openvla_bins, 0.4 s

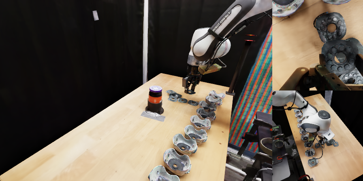R 325 1 809, -1 89 46, -87 22 -44, 53. Camera 442, 0 -89 -46

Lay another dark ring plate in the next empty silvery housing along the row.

190 146 117 128 76 100 115
